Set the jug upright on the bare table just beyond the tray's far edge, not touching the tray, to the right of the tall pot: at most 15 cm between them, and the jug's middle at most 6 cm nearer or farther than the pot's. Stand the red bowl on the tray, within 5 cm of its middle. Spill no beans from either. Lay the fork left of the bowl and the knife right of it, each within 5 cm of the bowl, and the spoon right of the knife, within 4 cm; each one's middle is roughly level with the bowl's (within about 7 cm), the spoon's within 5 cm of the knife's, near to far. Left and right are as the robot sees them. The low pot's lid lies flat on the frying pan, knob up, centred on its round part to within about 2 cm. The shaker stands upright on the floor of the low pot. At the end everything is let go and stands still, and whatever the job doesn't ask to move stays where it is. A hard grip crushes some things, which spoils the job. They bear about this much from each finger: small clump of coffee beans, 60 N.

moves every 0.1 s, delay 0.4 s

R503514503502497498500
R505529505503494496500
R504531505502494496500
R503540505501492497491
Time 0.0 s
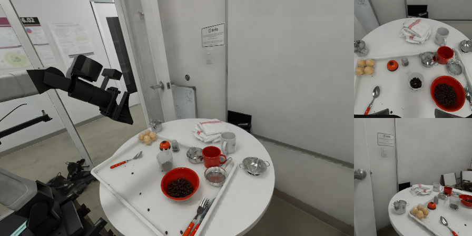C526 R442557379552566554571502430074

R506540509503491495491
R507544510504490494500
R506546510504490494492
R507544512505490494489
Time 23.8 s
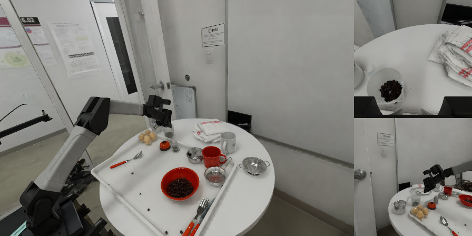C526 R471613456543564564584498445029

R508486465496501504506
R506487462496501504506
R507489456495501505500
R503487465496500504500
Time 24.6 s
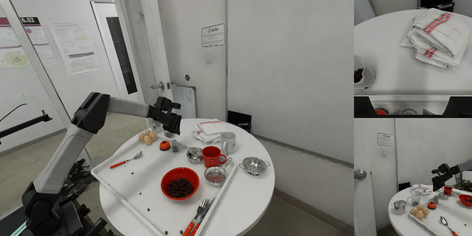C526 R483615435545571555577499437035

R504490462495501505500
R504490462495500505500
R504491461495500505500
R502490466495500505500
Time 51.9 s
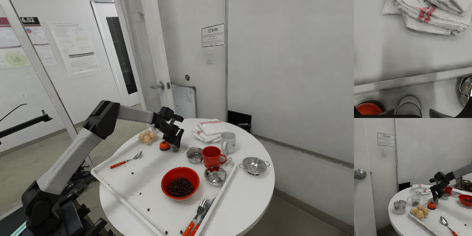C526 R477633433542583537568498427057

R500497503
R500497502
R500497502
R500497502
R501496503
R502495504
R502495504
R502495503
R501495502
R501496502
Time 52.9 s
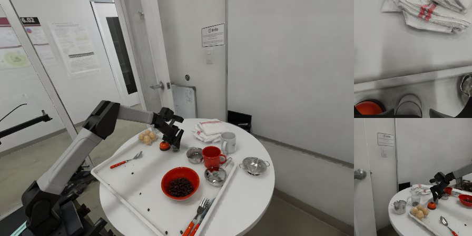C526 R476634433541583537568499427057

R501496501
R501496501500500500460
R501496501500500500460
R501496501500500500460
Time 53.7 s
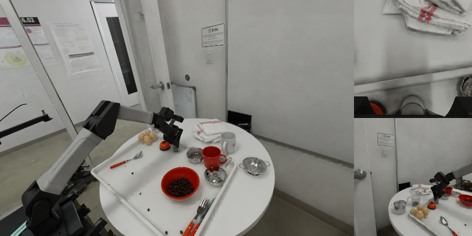C526 R477633434542583538568499427037

R503485504502500498490
R504476505503500497490
R506466507505500496490
R508454509506500495490
R508447510507500494490
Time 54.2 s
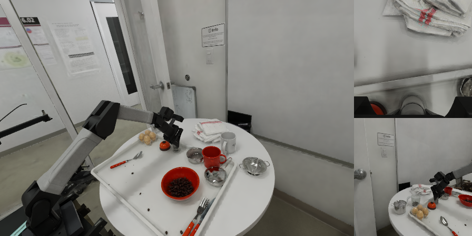C526 R477633434542582538568499427037

R510455494505505496490
R512465476501510499490
R511479467499512501490
R514494455495515504490
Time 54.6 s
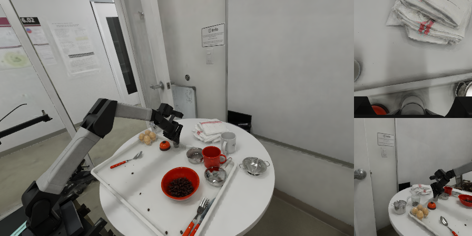C526 R479624436545578542568500427037

R516505449493518506490
R516510448491518507490
R516514448491519507490
R515513452492518505490
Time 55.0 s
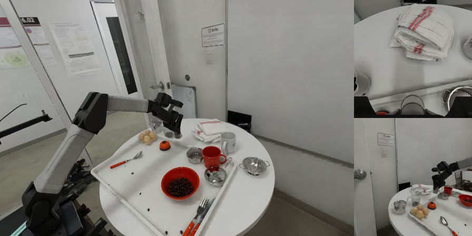C526 R484609434551574545563504423037

R514512459493517504490
R511511466494514503490
R507513471494512503490
R506513475494510503490
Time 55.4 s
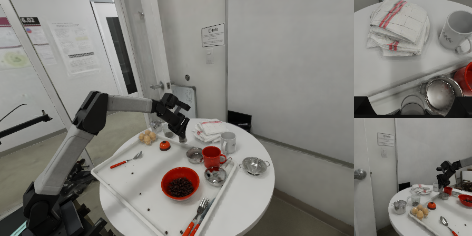C526 R491611421552578533550503413037

R504514477495509502490
R504515479495508502490
R504516480495508502490
R503517480494508502490
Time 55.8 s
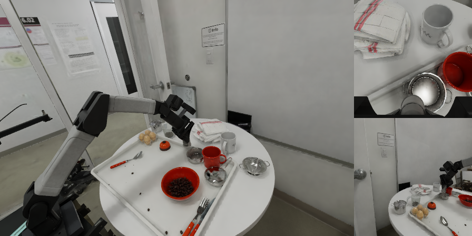C526 R495612414554580527541503409037

R502518480494508502490
R502519479494507503490
R500520481494506503490
R499520483494505503490
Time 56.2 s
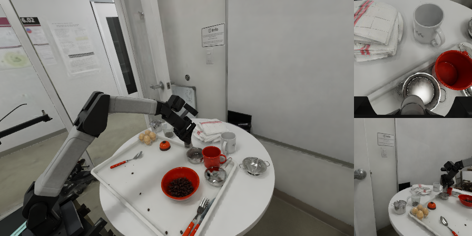C526 R496612412555580525537503407037

R497520485494505503490
R496519486494504503490
R496520486493504503490
R496520486493504503490
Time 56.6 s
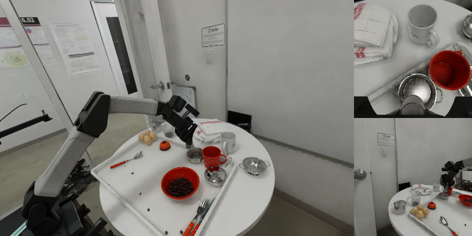C526 R498612410556580523534504406037

R496519488494503503490
R496518491495502503490
R496517493496501503490
R496515495497500503490
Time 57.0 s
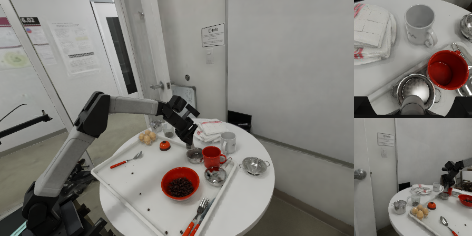C526 R498612409556580521532502405037

R497510497
R499503499
hold
hold
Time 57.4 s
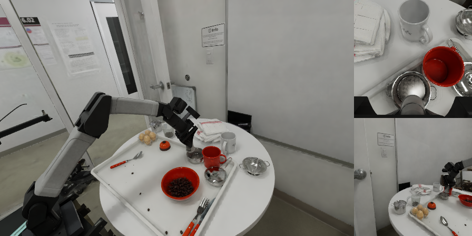C526 R497616407555582517531499405037

hold
hold
hold
R500499502
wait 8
R510502509501500499490
R520506517
R523516518
R516521513501500499490
R505520504
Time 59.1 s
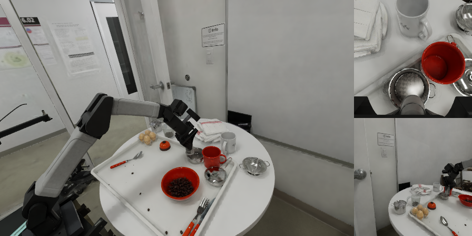C526 R497617406554583516530499405037

R503517502
R505512504
R507509505
R508508506502500498490
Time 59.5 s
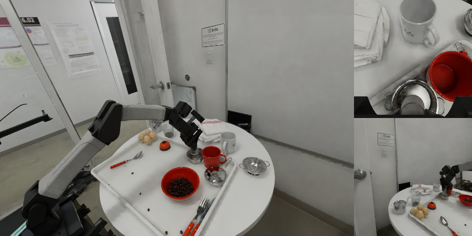C526 R502624411555582516530499405037

R507508506502500498490
R507508505502500498490
R508505506503500497490
R509500507504500496490
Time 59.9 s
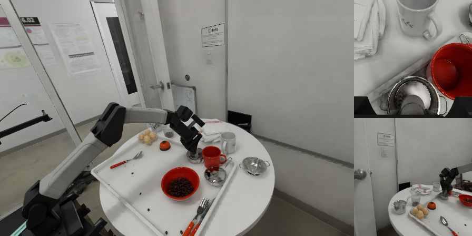C526 R502628410553583515530498405037

R508502506503500497490
R505505504
R504505503
R504505503
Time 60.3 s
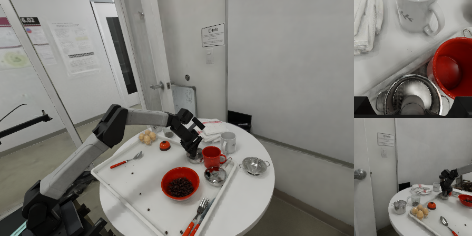C526 R502631410553583515530498405037

R504505503
R504504503
R504504503
R504504503
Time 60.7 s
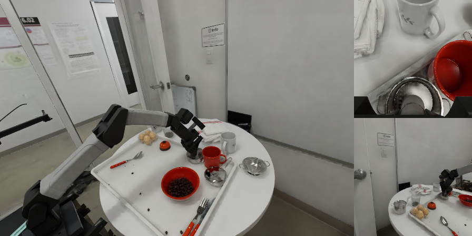C526 R502631411554583516530498405037

R503504502
R503501502
R502499502
R501498501
hold
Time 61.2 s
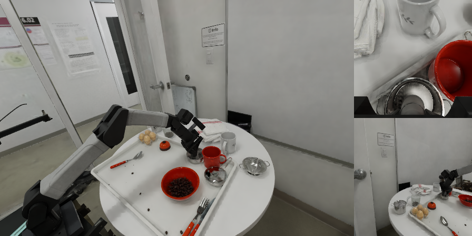C526 R502632411554583516530498405037

hold
hold
hold
R500500500500500500514
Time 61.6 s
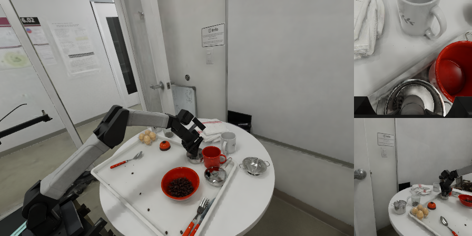C526 R503632411555582516530499405037

R500500499500500500510
R500499499500500500509
hold
hold
R500498501
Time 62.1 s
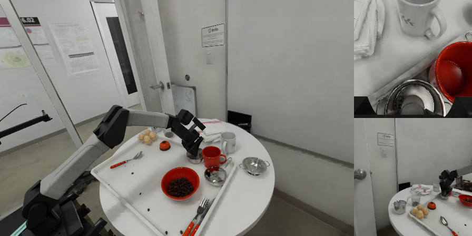C526 R503632411555582516530499405046

R500498501
R503484503502500498500
R506469506503500496500
R509453508505500493500
R512436511507500491500
R499432505503496493500
R485433499498493495500
R476445494494491497500
R469461485491491499500
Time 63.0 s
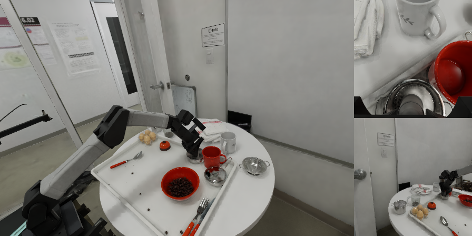C526 R503631411555582517530499405044

R461476479488491502500
R458483476487492502500
R461483474489493500496
R464481472491494499500
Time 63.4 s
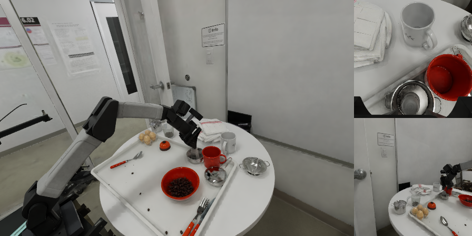C526 R501616409558579519534498406044

R470478474493494496500
R477477477495495494500
R479479479496495493500
R479481480497495493500
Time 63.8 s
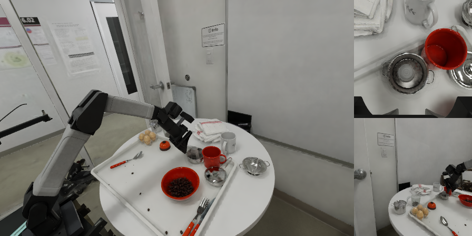C526 R485619399549586512542489410038

R479484480496494493495
R479485479495494493495
R481485481495494493500
R490483489497495493500
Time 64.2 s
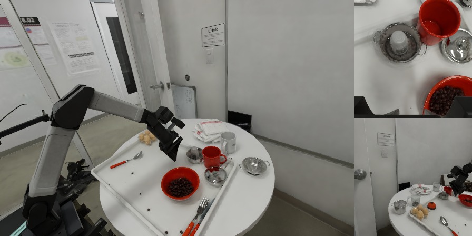C526 R474620388546588509546485412040

R494483492497495493500
R496484494496495493500
R494485492495495494500
R494486492495495495500
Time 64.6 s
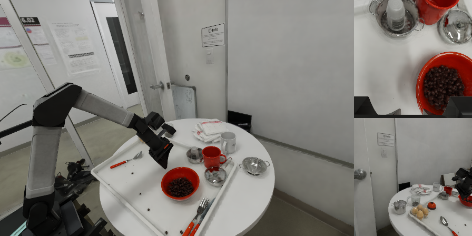C526 R464621380544590506550480416035

R496485493495495495500
R497485495496496494500
R498485496496496494500
R499485497497496495500
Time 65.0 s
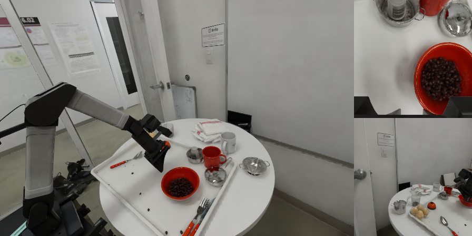C526 R461622376544590504554477419035

R500485497495495496500
R500485496492493496500
R499485496491493497500
R499486497492494497500
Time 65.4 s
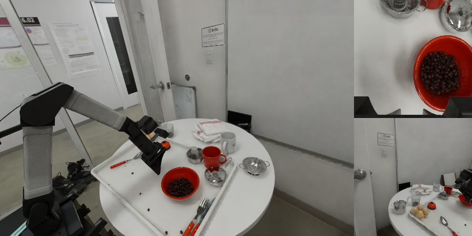C526 R458622374544590502556475421035

R499486496494496498500
R501486497495498497500
R501486497496498497500
R501486498496498497500
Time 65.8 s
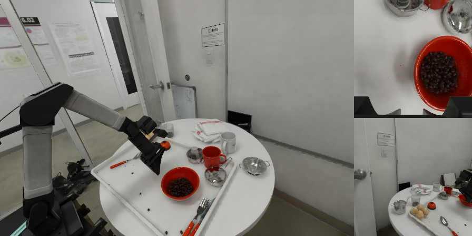C526 R458622374544590500560471425035

R501486498496498498500
R501487499497499498500
R503488501
R504490503
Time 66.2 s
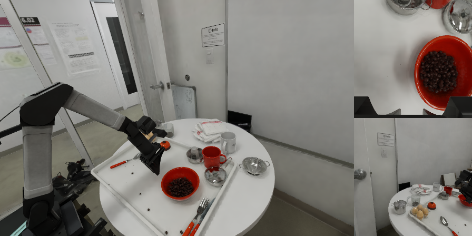C526 R457622373544590499560469427035

R504494503
R502498502
hold
hold
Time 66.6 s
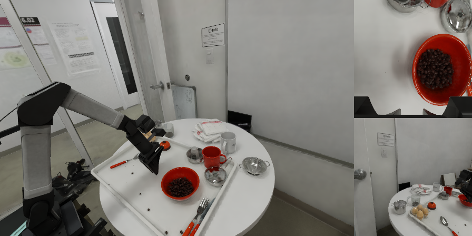C526 R457619372546589497561466428035

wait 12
R510506507
R522510513502500500500
R530518516
R529525513
R525527509
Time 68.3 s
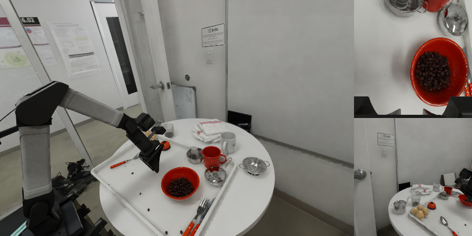C526 R458618373547588497560466428035

R517521506
R512520503
R509521502
R510523501
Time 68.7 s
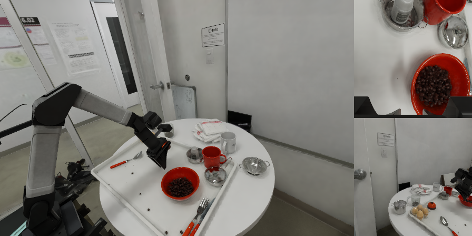C526 R467621379547588497560466428035

R510523501
R509519502
R509516502503500499500
R508516502503499499500
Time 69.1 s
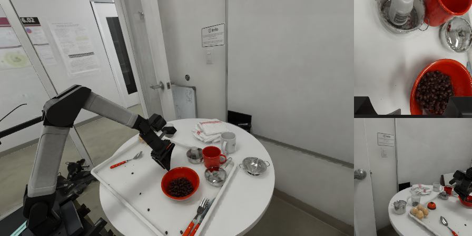C526 R469625379547588497560465428035

R507515502
R503517498
R500519495501500502500
R498519495
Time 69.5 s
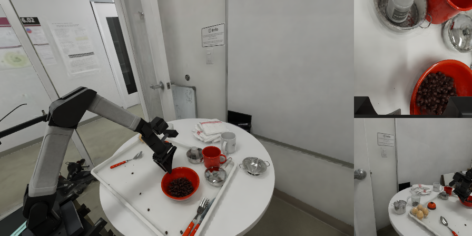C526 R471627379547588497560465428035

R497519494500500503500
R496518494500500503500
R496517494500500503500
R497517494500500503500
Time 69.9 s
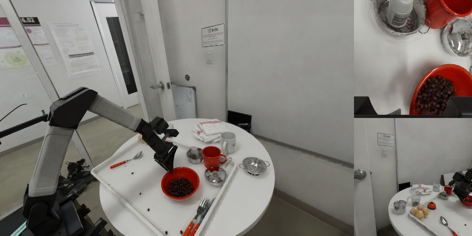C526 R472628380549587498560465428035

R497517495500500503500
R496515494
R496511495
R497505498
